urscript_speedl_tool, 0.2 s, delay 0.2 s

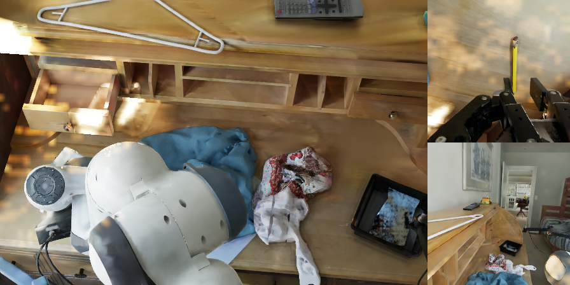R -347 1234 682, -13 89 44, -96 1 -29, 24. Camera 1352, 0 83 56, 100 0 0

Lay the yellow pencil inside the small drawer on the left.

speedl(in_tool([0.009, 0.000, 0.045, -0.03, 0.00, -0.04]), a=5)
rq_move(182)
